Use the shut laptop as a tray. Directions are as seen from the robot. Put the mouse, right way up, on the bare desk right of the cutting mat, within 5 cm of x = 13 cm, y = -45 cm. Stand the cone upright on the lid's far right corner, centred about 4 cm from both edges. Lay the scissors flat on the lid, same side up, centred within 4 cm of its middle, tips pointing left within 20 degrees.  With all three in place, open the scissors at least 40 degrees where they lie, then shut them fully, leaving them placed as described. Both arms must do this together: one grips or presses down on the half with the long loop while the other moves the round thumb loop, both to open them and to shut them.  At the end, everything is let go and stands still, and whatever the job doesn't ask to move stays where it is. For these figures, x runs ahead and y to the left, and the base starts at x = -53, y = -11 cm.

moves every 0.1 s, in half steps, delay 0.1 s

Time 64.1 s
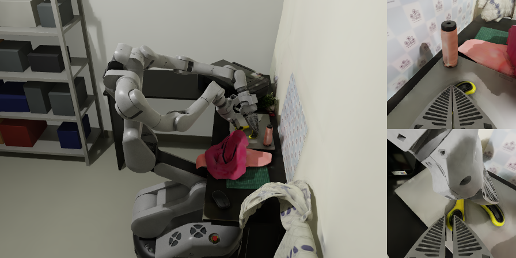C534 R566797700544584532561498421015e476730618 L594795683532573440411500454000e485703739 E500527

L500504504
L498504504
L498504504
L500504504
L500504504
L498502504
R502500496 L498502504
R502500494500496500490 L500504504
R504500490500490500490e527508463 L500504504
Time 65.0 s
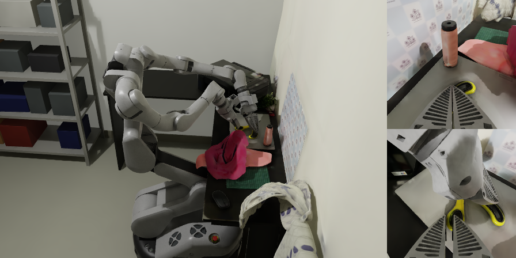C534 R566797700544584532561499421014e476730618 L594795683532573440411500454000e485703739 E500527

R505500484500484500490e540508449 L500502502
R513498480500482498490 L500502504
R511498480498482498490 L500502504
R511496480498482500490
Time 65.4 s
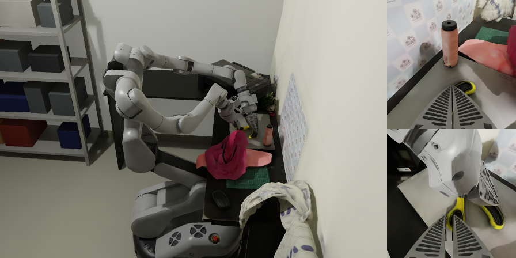C534 R567797698540584538569499428014e482732610 L594795683532573440411500453000e485703739 E500527

R511496480498482500490e552484440
R511496480498482498490e552480436
R519494477500482498490
R517496477500482498490
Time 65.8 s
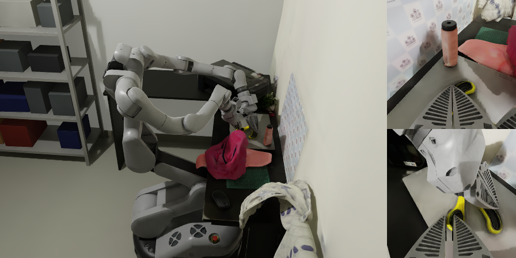C534 R567797695535584542578499438014e491729600 L593795683532573440411500454000e485703739 E500527

R517496479498482498490
R519496479498482498490
R519494481498482498490
R519494481500482498490e533462465
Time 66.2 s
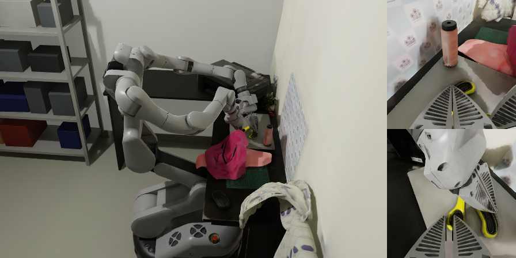C534 R568797692529584547586499449014e497725592 L593795683532573440411500453000e485703739 E500527

R519496483500484500490e531462467
R521494481500484500490
R521494483498482498490
R521496483498482498490
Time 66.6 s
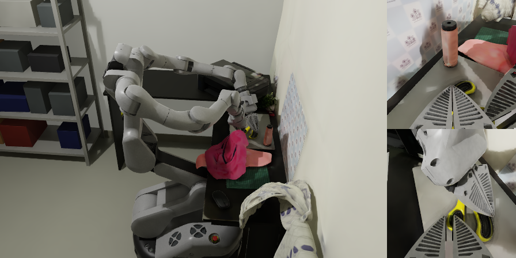C534 R570797690522583551592500461014e502719586 L594795683532573440411500453000e485703739 E500527

R521496483498484498490
R521496485500484498490
R521496485500482498490
R521496485498484498490
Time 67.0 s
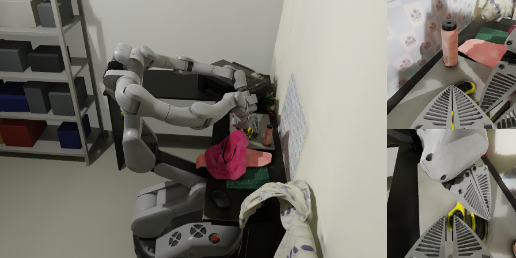C534 R573797688515583553596499474014e504714585 L594795683532573440411500453000e485703739 E500527

R520496487498486498490
R518496491498490498490
R518496491498490498490
R518498489498486498490
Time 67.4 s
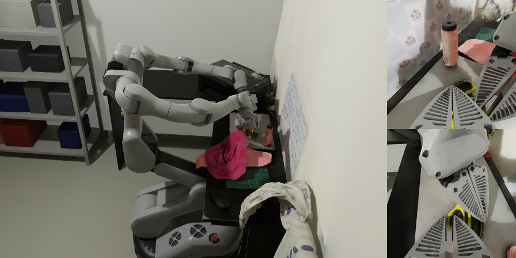C534 R575797686510583554599500483014e505712587 L594795683532573440411500453000e485703739 E500527

R516498491500492498490
R512498494500496498490
R510500494498494498490
R508500494
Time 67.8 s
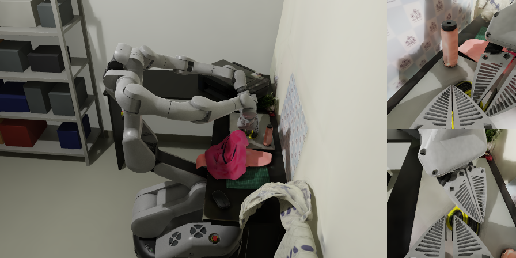C534 R576797685506583555599499490014e505711590 L594795683532573440411500453000e485703739 E500527

R506498494
R506500494
R506500494
R504500496
R506500494
R506500496
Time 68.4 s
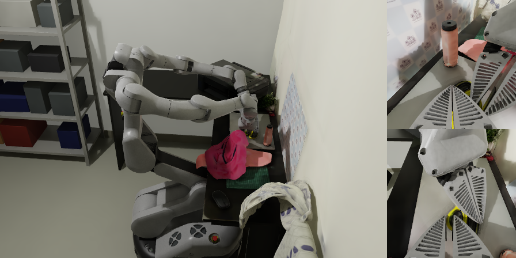C534 R577797685506583555600499491014e505710592 L594795683532573440411500453000e485703739 E500527

R504500496
R504500496
R504500496
R504500498
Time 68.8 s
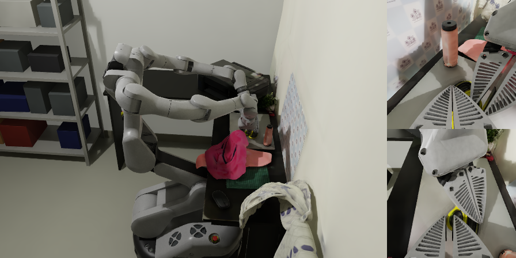C534 R577797685506584555600499491014e505710592 L594795683532573440411500453000e485703739 E500527

R504500498
R504500498 L498500502
R502502496 L498498502
R502502498 L498492504
L498484506
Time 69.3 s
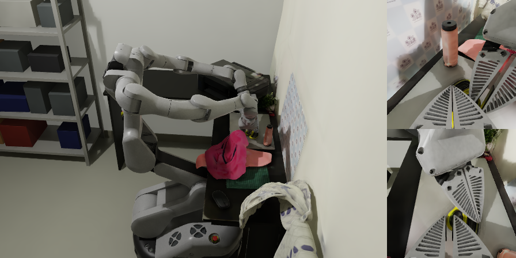C534 R578797685507584554600498491014e505710592 L593795684532573440412500453000e485703740 E500527

R496502500500500502514 L494462514500500498514
R496500502 L491442520498500498507
R496500502500500502512 L489432526498500498517
R496500502 L489430528498500500514
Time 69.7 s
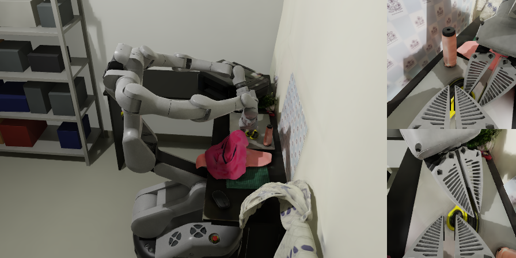C534 R578797684507584554600498490025e505710592 L591789687532574440412500453010e482700743 E500527

L495444518498500498508
R498498502 L495442518500500498521
L489432522500500500521
R500498500 L495438518498500498511
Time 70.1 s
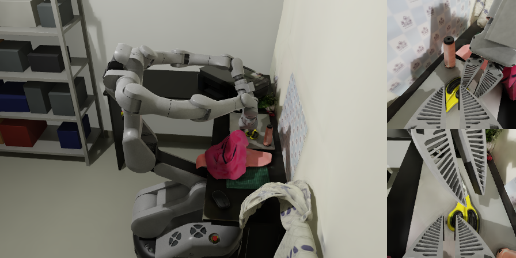C534 R578796685506584554600498491025e505710592 L588778692531574441412500453034e478696747 E500527

R500488500 L498452514498500498512
R500476500 L496456512498500498511
R500454500502500500510 L500466506498500498506e494474508
R502438500502500500510 L502482500e500478504
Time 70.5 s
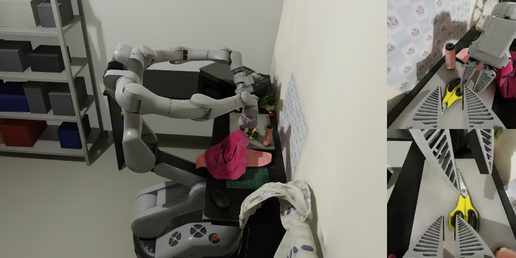C534 R577794684506584554600499491028e506708591 L587771695531574440412499453048e476692750 E500527

R506454500502502498505 L510480500
R504460502502502500511 L508482498
R502458502500500500511 L504490496
R502456504500500500506 L504490496
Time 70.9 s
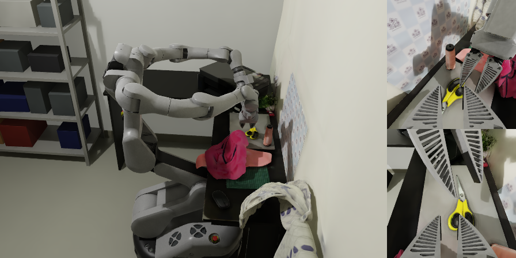C534 R577785684507584554600498491041e508705587 L587770695531574440412500453049e476690750 E500527

R500464504 L504492496
R502470502 L502494498
R502480504
R500482504502500500506
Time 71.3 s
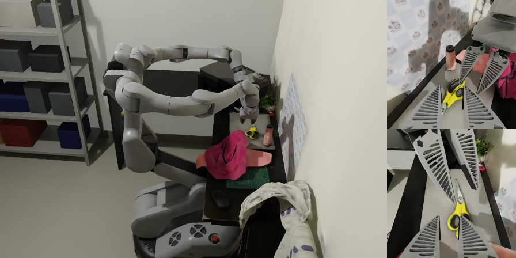C534 R578779684507584553600498491044e509701587 L587769695532573440412500453049e476689750 E500527

R498482504502500500506 Le502486500
R500480504 Le502484500
R502480502 L506492504
R502480504
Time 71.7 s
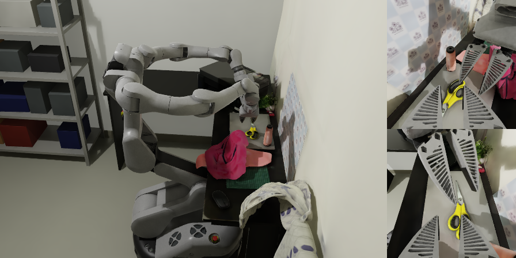C534 R577777684507584553600498491048e509700586 L588768695532573440412500453049e476688750 E500527

R500484504 L496506500
R498490504 L498506500
R500494504
R500494504
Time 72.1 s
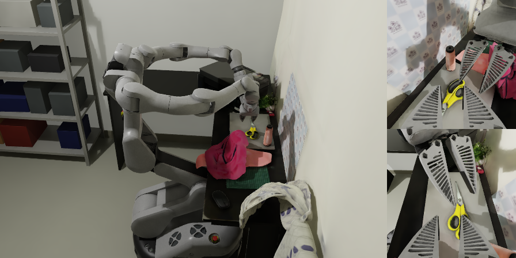C534 R577775684507584553600498491048e510699586 L587768695532573440412500453049e476688750 E500527

R500494504
R500494504
R500496502
hold
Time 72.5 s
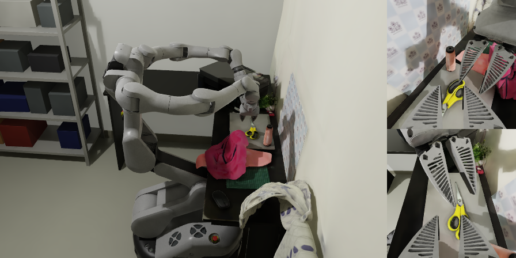C534 R578775684507584554600498491048e510699586 L587768695532573440412500453049e476688750 E500527

hold
hold
hold
hold
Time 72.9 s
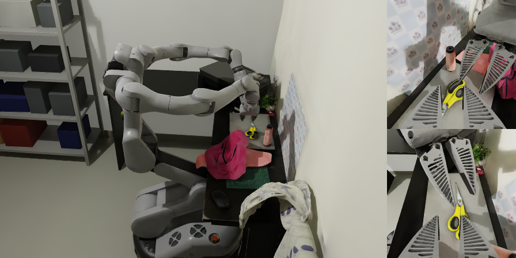C534 R578774684507584554600498491048e510699586 L587768695532573440412500453049e476688750 E500527

hold
hold
hold
hold
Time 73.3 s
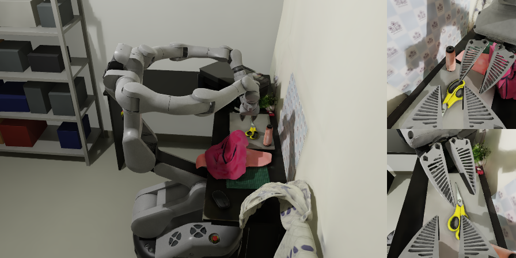C534 R578774684507584554600498491048e510699586 L587768695532573440412500453049e476688750 E500527

hold
hold
hold
hold
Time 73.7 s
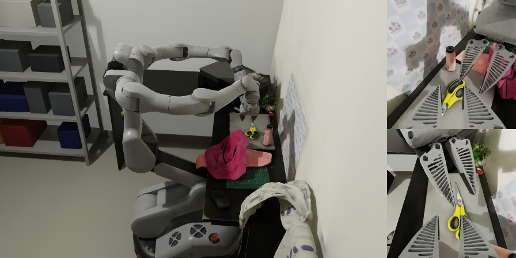C534 R578774684507584554600498491048e510699586 L587768695532573440412500453049e476688750 E500527

done
